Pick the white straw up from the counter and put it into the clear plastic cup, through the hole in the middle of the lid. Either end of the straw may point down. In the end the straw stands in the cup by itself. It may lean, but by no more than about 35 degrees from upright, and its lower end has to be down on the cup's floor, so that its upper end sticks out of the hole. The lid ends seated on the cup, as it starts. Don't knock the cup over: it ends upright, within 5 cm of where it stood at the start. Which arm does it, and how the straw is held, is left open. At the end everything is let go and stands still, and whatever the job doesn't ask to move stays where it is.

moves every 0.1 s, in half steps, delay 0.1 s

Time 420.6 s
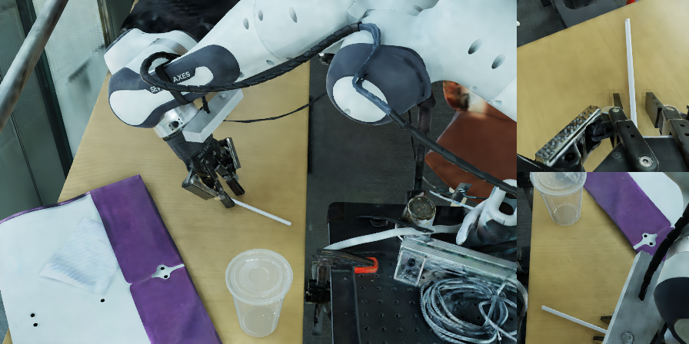C544 R489728466554579471452501412029e541618428

R503502495
R503502495
R502502497
R502502497
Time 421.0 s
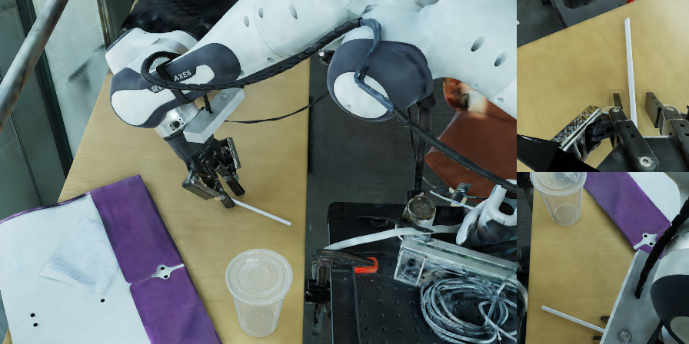C544 R489728465553580471451501413029e541617428

R502502497
hold
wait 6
R499502497498500499472
R499500497498500499472
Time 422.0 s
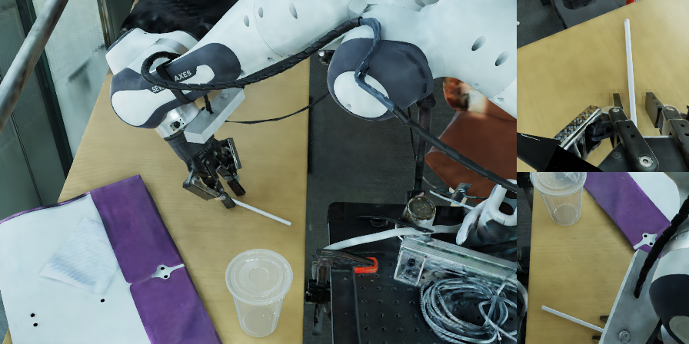C544 R489728465553580471451501413027e541617428

R501500498498500499474
R502500504498500499490
R501500503
R501500503
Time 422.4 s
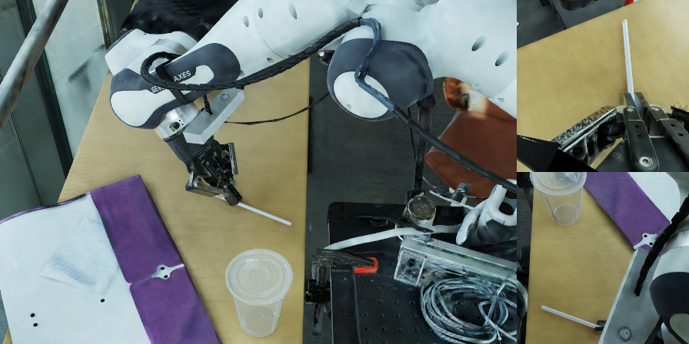C544 R489728465553579471451501413004e541616427

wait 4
R498500503
R498500503
R496500502
R496502502
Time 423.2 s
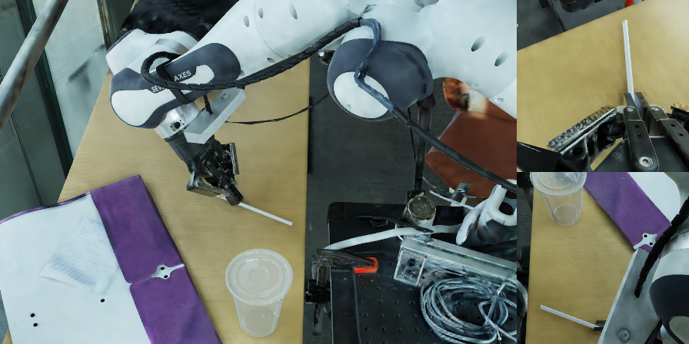C544 R489728465554579470451500413004e541617428

R496502502
R496500502
R496500502
R496500502
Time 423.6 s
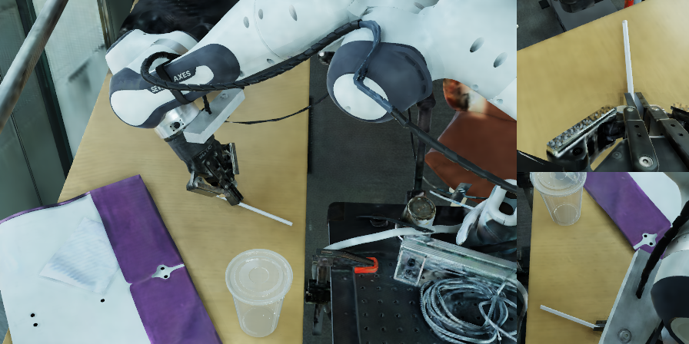C544 R489728465554579470451500413004e541617428

R496500502
R497468505502502504497
R499434506505504508497
R500390507512512519497
R505350503517518529497
R507326481523526535497
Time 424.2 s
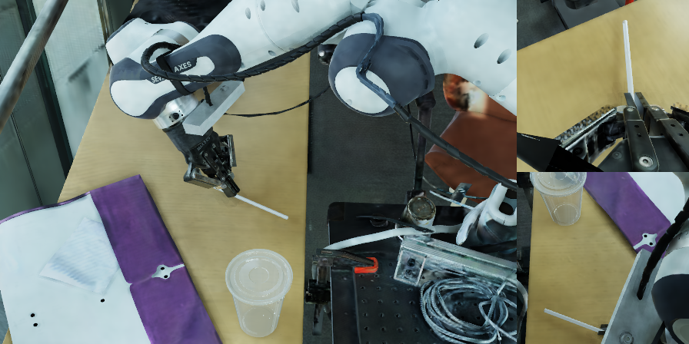C544 R487723468549582472449501414004e542612427

R520356463518522525497
R523362439518524525497
R511378417521526527497
R496380406526528530497
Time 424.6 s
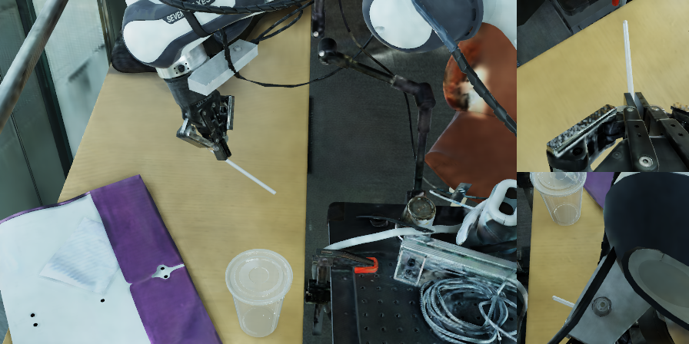C544 R483703469532592476441499419004e550588422

R489376388530530532497
R486376377531530533497
R493384366533530534497
R499394363534530533497
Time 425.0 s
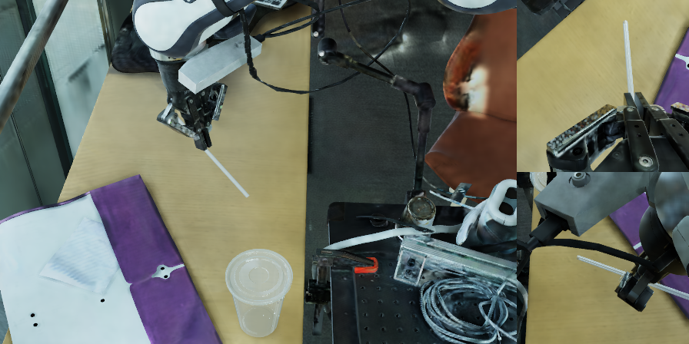C544 R475687458513598486430499428004e560570411

R517414372534526528497
R529430384534524525497
R536446403528520519497
R543454407530520521497
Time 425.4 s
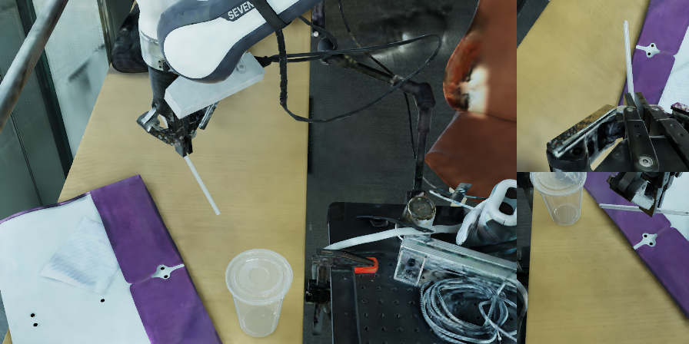C544 R470675441497600502421499439004e573559401

R547456409531520522497
R546462418527516521497
R555464410527516521497
R565464406529516522497
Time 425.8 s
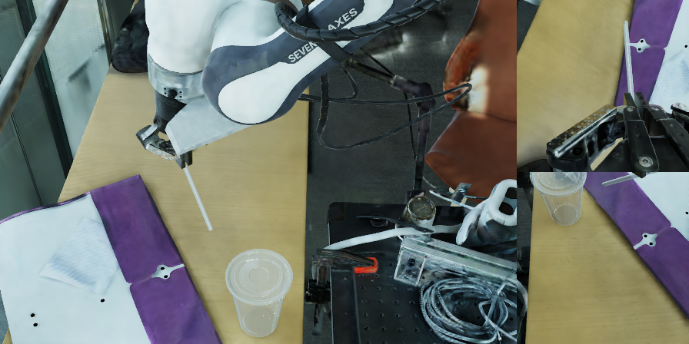C544 R472670431490598517415501448004e582554396

R562470418525514520497
R572472413527514521497
R580472415530514521496
R574474428526512518496
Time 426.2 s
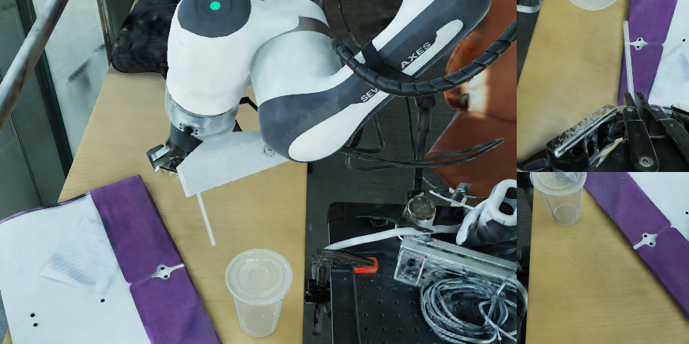C544 R476668421485593532410500456004e590551393

R585478426529514518496
R594480431534516516496
R584484444531514514496
R582488447531514514496
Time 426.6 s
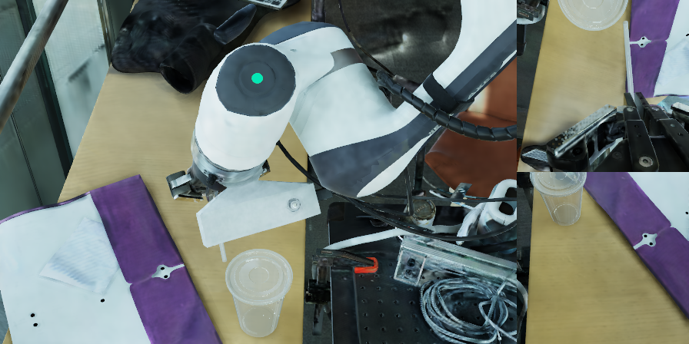C544 R484667411482587547407500465004e596549390

R576490457531512514496
R570490463533512515496
R557488472525506513496
R550488476525506513496
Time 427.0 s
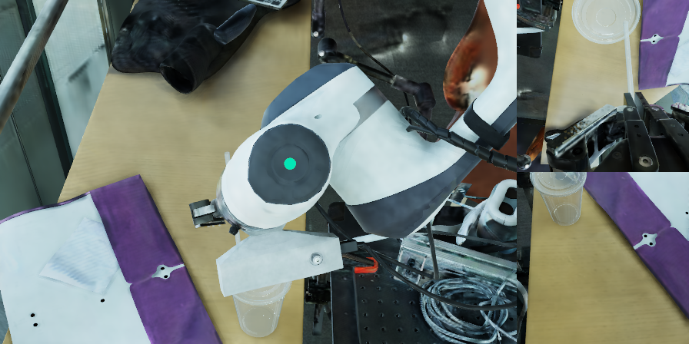C544 R492668404484579559404500473004e598549388

R542488481524504510496
R539490482524504510496
R535494481523504509496
R529498483523502509496
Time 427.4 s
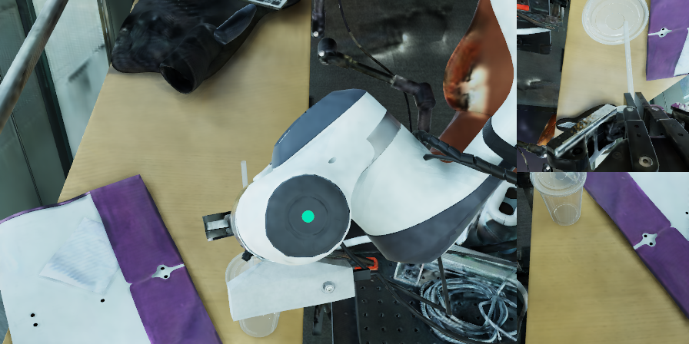C544 R496667401485573566403500478004e598549386

R522498490518500509496
R516496489518500509497
R515494488520502510497
R512490484523502509497
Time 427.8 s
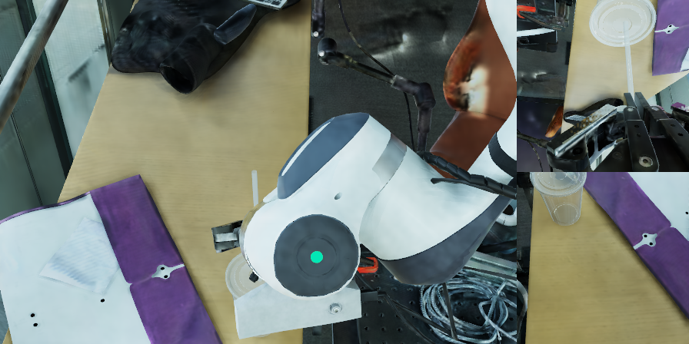C544 R499669399487569571402501481004e596549385

R507490485520500510497
R502490489515498509497
R500490496512496507497
R500486500509496508497
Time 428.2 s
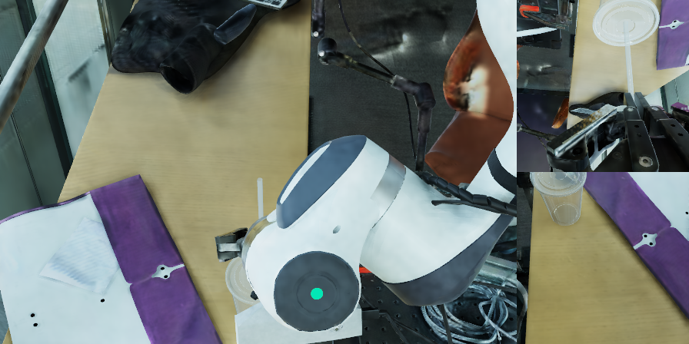C544 R500669397488565575401501484004e593550383

R500484500509494508497
R503484499509494508497
R506488499507496507497
R508492498505496503497
